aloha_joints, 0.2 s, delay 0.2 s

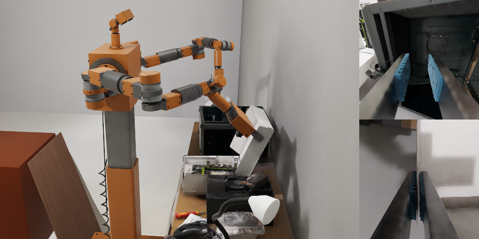R joints 4 45 -2 -99 57 57 -124, 633 -323 268, 71 15 -68, -17 98 4, 2. L joints -11 62 2 -88 72 -76 -64, 468 162 254, 3 -33 -94, -7 94 -33, 22. Camera 473 -1775 862, -10 93 -34, 99 10 0
[-0.184, 1.074, 0.031, -1.534, 1.265, -1.324, -1.109, 0.25, 0.076, 0.792, -0.042, -1.723, 1.002, 1.003, -2.167, 0.03]

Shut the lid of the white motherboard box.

[-0.184, 1.074, 0.031, -1.534, 1.265, -1.324, -1.109, 0.25, 0.068, 0.734, -0.060, -1.878, 0.846, 1.010, -2.024, 0.00]
